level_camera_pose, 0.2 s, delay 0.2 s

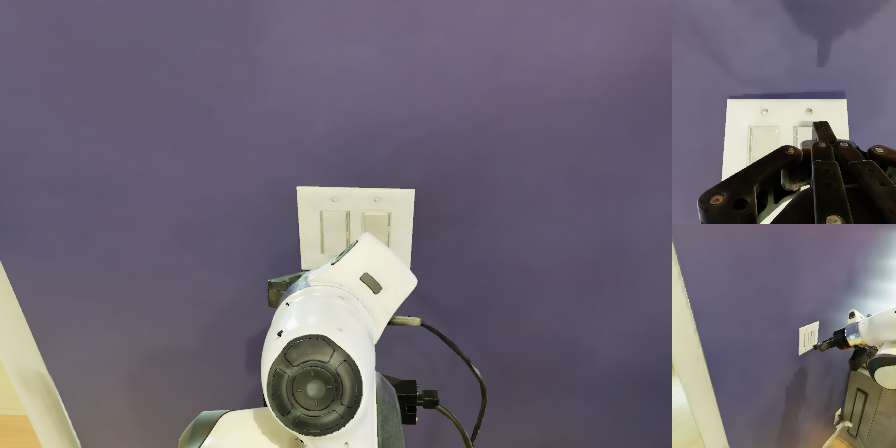R -20 720 656, 2 57 82, -100 0 3, 1. Camera 1077, -2 70 72, 100 2 0
R495680414502557582400500503001

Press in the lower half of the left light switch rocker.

R495683423502557582400500503000
